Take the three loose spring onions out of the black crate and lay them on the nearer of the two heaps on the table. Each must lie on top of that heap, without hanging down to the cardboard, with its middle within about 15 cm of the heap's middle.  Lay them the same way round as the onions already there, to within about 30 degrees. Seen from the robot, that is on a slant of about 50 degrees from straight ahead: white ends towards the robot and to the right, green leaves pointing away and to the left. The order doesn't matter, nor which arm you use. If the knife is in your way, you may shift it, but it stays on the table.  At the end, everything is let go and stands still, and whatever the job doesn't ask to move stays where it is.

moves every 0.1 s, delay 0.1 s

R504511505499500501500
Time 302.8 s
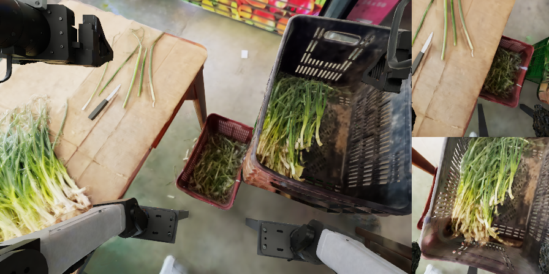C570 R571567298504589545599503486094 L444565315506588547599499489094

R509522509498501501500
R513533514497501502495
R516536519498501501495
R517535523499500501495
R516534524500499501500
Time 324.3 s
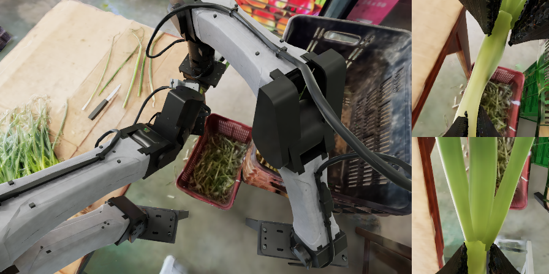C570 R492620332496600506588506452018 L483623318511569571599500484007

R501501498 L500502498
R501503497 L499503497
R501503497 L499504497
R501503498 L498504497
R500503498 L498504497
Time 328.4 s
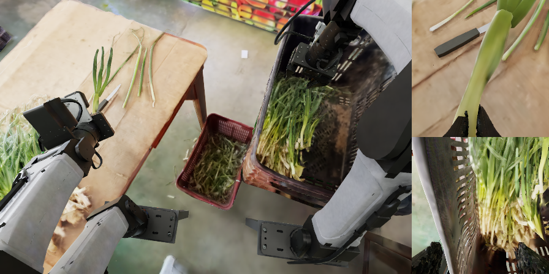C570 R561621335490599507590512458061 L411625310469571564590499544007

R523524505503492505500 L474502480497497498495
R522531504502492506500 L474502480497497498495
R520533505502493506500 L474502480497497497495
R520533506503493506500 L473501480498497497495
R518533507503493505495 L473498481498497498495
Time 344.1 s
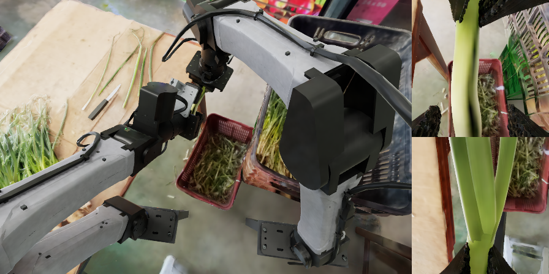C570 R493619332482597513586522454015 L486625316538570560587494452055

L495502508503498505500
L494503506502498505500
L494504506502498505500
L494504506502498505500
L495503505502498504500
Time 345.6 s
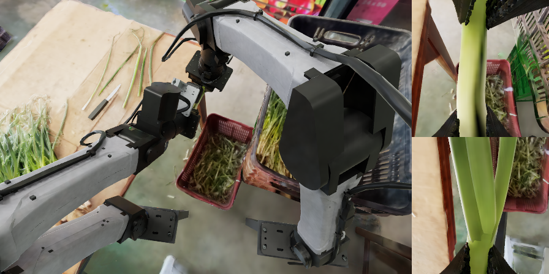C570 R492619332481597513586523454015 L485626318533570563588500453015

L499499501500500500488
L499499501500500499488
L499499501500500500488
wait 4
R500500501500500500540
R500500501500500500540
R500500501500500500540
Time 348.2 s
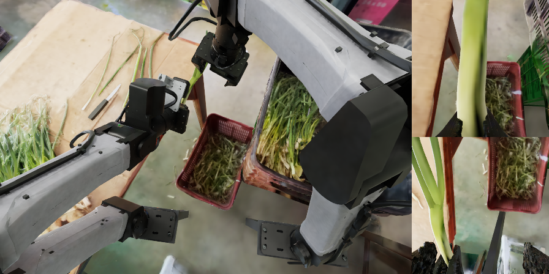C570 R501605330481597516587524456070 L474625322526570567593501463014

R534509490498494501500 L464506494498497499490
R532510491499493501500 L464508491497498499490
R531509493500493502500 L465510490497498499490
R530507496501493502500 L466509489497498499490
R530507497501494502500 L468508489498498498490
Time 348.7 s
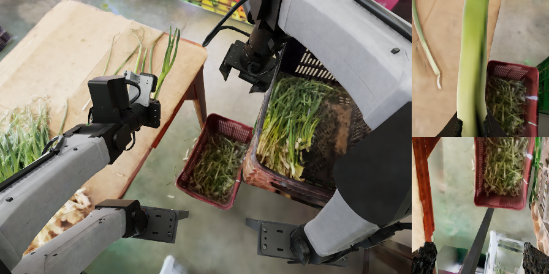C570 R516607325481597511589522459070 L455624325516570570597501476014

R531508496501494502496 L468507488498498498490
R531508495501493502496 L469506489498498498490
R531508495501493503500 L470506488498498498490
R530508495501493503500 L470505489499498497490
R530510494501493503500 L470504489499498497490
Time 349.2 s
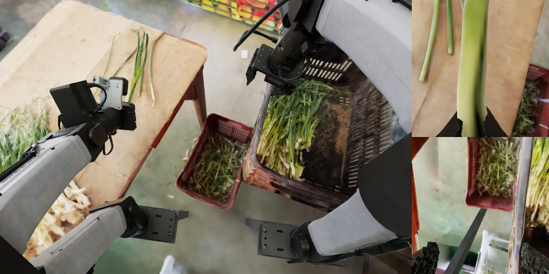C570 R532609323479597511590524464066 L434625322506571570600501491014

R529511494501493503500 L470503490499498497490
R529513493501493503500 L470501490500498497490
R528514493501493502500 L470500489500498497490
R527516492501493502495 L471501486500498497490
R526517492501493503495 L473501485500498497490
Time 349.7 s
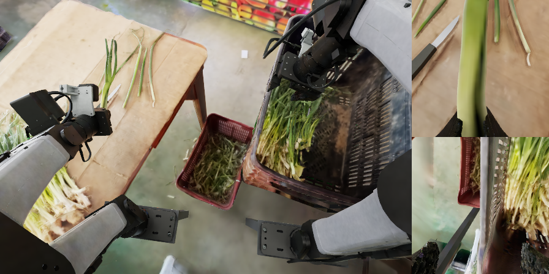C570 R543612321477597509591524468065 L418625318498572569600500503014

R525519492502493503500 L474502484500498497490
R525521492502493503500 L474502483500497497490
R523523492502493503500 L474502482500497497490
R522524492502493503500 L475502481501497497490
R520526492502493503500 L476502481501497496490
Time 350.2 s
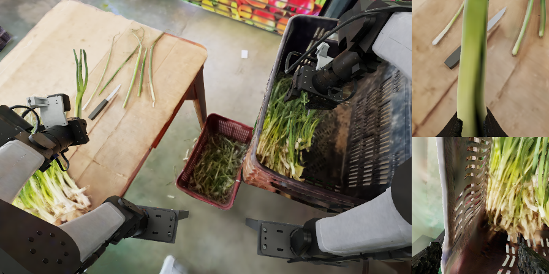C570 R555619317476597509593526473062 L401625310488573568599501516014

R518529492501493503500 L477502480501497496490
R516532491501494503500 L477502479501497496490
R515536491500494503500 L478502478501497496490
R513540490499495503495 L479503477502497496490
R512542490499495504495 L481503477502498496490
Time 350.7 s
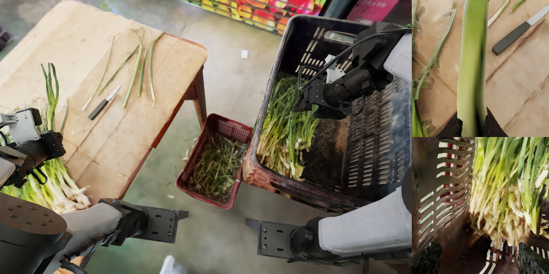C570 R564627313475596510594526479059 L384625299478573564595501531014

R510545489498495504500 L482503475502497496490
R509546488498495504500 L483503475502497496490
R508546489499496504500 L484503474502497496490
R507546489499496504500 L485504474503497496490
R506546488499496504500 L487505473503497496490
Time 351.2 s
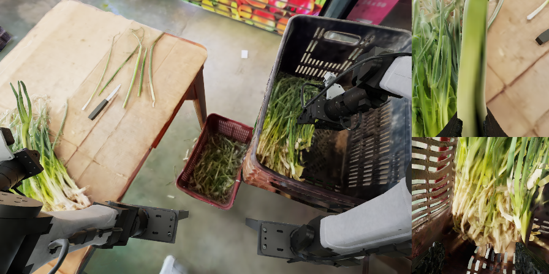C570 R569639310474596509595527483057 L372625287471574561591502541014

R506546488499496504500 L488505472503497496490
R506546487499496504500 L490505472503498496490
R506545486499497504500 L490505472504498496490
R505545485499497504500 L491506472504497496490
R504545485498497504500 L492507472504497496490
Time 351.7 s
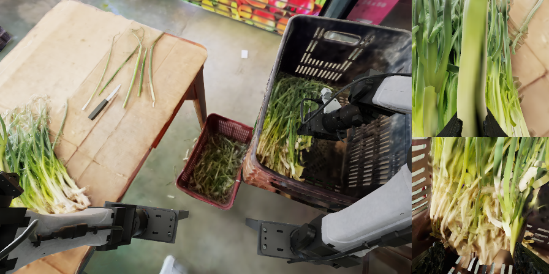C570 R573652307474596508595527487057 L361626271463574556585503552014

R504545485498496504495 L493507472504497496490
R503545484498496504495 L494506472505498496490
R500535485499497504500 L500505485505500496490
R499532485498498504500 L501505489505500496490
R499529486498498504500 L502505493506501496490
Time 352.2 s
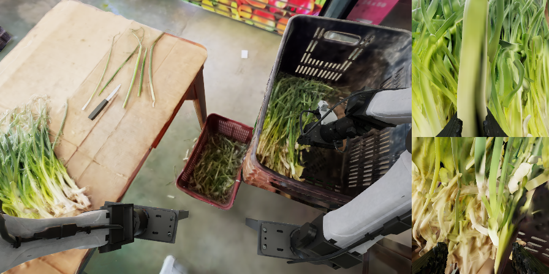C570 R577663304473596508596528490052 L354628256458575551579504561014

R498530485498498505500 L501506491506500496490
R497528484497499505500 L502506493506500496490
R495524484497499505500 L504505497506501496490
R493522485497499505500 L505504501506502496490
R492522484497499505500 L505504501506502496490
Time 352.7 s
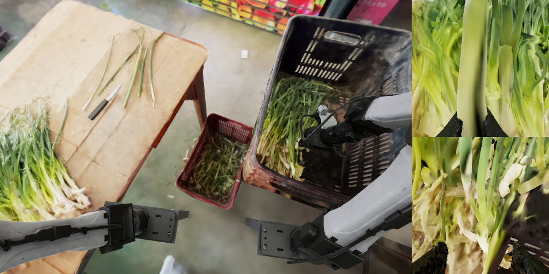C570 R580669303473596509596527492052 L350628249455575549577504564014

R492522483496500505500 L505505502506502496490
R491521482496500506500 L506505503506502496490
R492520482496500506500 L506505503506502496490
R491520483496500506500 L506505503507502496490
R490519483496500506500 L506504504507502496490
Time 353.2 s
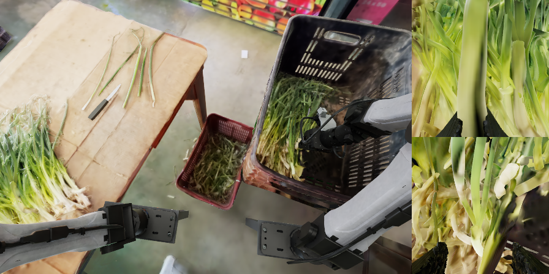C570 R581671303474596509596527493052 L349629245455575547576504565014

R489517484495500506500 L508505508507502496490
R489515484495500506500 L509504511507503496490
R489514485496500506500 L509504512507503496490
R489514485496500505500 L509504512507503496490
R489513485496501505500 L509504512506503496490
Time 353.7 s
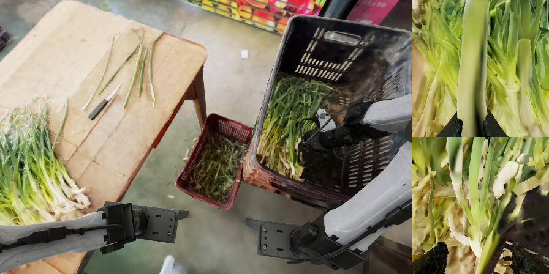C570 R581673302473596509596527494052 L348629244454575548575504566014

R490511486496501505500 L508504510505503497490
R493506491497501504500 L507503508504502498490
R497502497 L505502506503501498490
L504502504
L503503502
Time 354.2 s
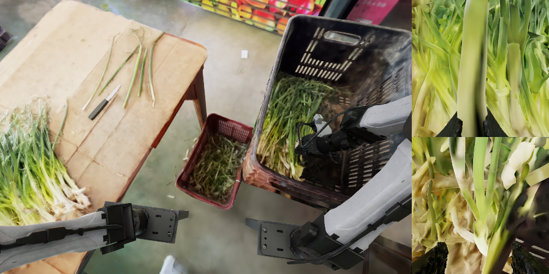C570 R578676299469595506595531492052 L350629246457573552576499565014

L503503500
L502503500
L502502500
L502502500
L502502500
L502502500
L502502500
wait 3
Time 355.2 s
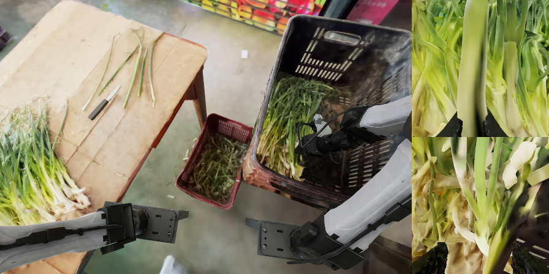C570 R578676299469595506594532492052 L350629247458574553576498564014

hold
hold
hold
R497512501 L499507499
R493524501 L499515499
R490535503 L500522499
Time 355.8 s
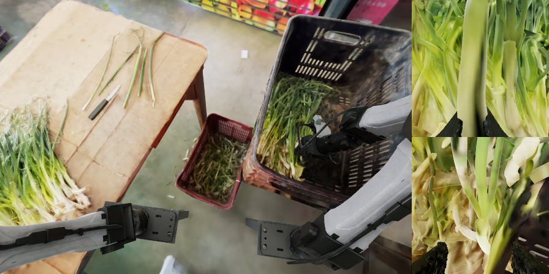C570 R577679297467594503594533491052 L351631247459574553576496564014

R490539507503500498500 L497525499
R492533512505500497500 L492519498498500504490
R495526515506500497500 L489514497498500506490
R498520517506501497500 L488511496497500507490
R499518517506501497500 L489511495497500506490
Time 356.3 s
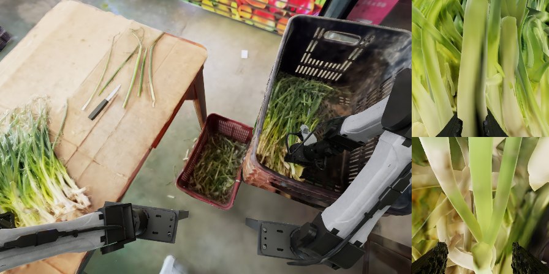C570 R573691295466594500594534491052 L354640248462575554576493564014

R500512517506501497500 L490507496498500506490
R500509516506501497500 L490503496498500505490
R500509515506501497500 L490500496498500505490
R500509515506501497500 L490500496498500505490
R500509515506501497460 L490500496498500505524
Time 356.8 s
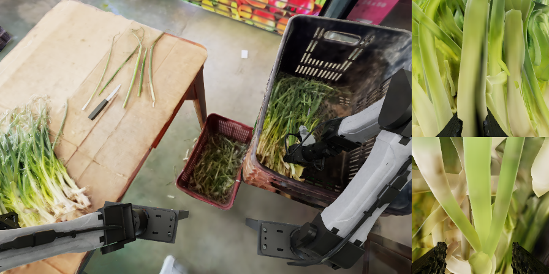C570 R572692295466594500594534491052 L353642248461575554576493564014

R500509515506501497460 L491500497498500505524
R506510515506501494477 L491501496497500505519
R505510514505500494490 L488501492495499505500
R505510514505500494491 L487501491494499505500
R505509514505499495491 L487501491494499505500
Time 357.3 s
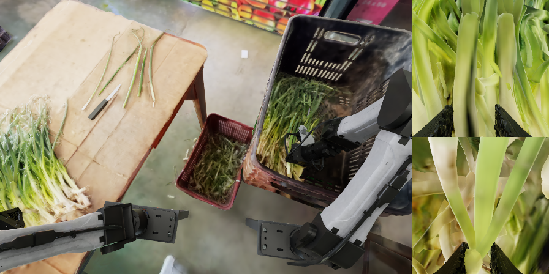C570 R571692295464593501593536490020 L354642249462573557577491564035

R508499515506499495490 L488485492494499505500
R512489516506499494490 L488470493494499505500
R514473519506500494490 L494458503495501504500
R517456523506501494490 L500446513495503503500
R514444525505502494490 L509452525497505500500
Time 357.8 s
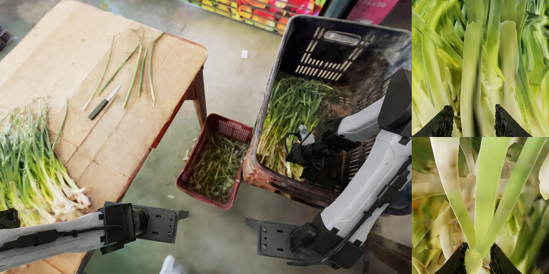C570 R572690296464593502593536490020 L353637249460573555577495563035

R508440522504503495490 L517466530498505497500
R503453515501503497490 L518481524499502494500
R498456511499504498490 L520487523499501494500
R494455512499505498490 L523489524499501493500
R494456514500505497490 L522490523499501494500
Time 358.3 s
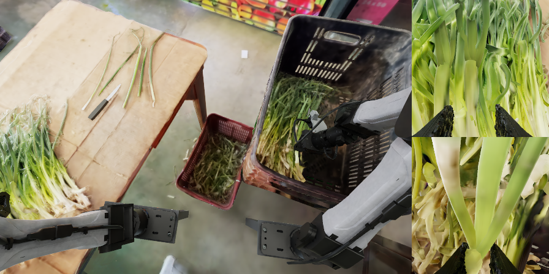C570 R573674302466594505593534488020 L356628260464573558582495557035

R495451518502505497490 L523489524499502494500
R496450519502506497490 L524489524499502494500
R496455516502506497490 L522490521499502494500
R495452517502506497490 L524490522499502494500
R494449517502506497490 L525491523499502494500
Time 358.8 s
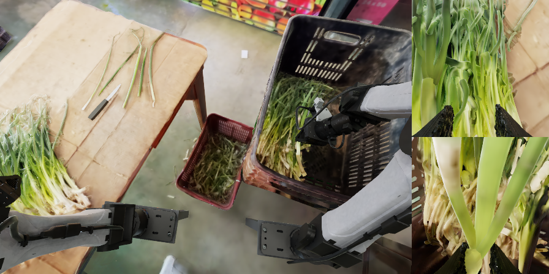C570 R570658306467594506593533483020 L363626271472574562586491550035

R495453516502506497490 L525491521499501494500
R494450517503506497490 L525490521499502494500
R493449516502506497490 L526490521499502494500
R494453515502506498490 L524492518499501495500
R493451516503506497490 L527492519499502495500
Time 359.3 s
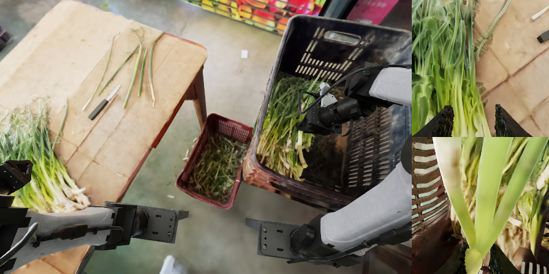C570 R568646310468594507592533478019 L370624281479574564588486544035

R491449515503507497490 L528492519499502494500
R491453513503506497490 L525492517498502495500
R487451515504506497490 L528492517498502495500
R484450515503507497490 L530493517498502495500
R484455514503507497490 L528493514498501495500
